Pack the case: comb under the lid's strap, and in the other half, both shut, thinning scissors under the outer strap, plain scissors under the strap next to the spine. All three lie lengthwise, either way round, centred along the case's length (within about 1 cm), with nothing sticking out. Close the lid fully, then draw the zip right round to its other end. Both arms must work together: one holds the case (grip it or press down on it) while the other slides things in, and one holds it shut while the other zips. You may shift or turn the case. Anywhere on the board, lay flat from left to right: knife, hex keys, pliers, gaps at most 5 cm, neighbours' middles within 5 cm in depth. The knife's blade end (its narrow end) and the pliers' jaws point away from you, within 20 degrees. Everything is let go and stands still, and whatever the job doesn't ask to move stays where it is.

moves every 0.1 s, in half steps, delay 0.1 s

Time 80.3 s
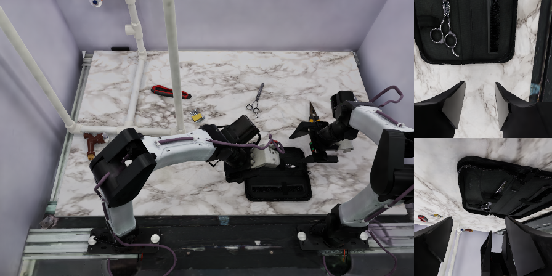C560 R575725362468595505517511402083 L532723346550587503500504400047

R485482521491486482500 L422490516506512500500
R479478532494482479500 L405498515505512502500
R481480527496486484500 L421496512505510502500
R484482526497486482500 L423494512507510501500
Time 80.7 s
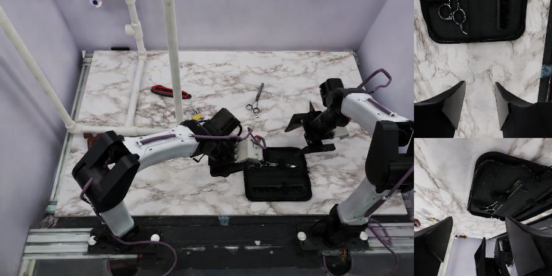C560 R573723367477597503526509404083 L521721350550586505499507400047

R487486527496484480500 L422496510504512500500
R482484535497480477500 L407498510505512502500
R483486528500482483500 L422498510503510501500
R484488526499480481500 L422498505505512502500
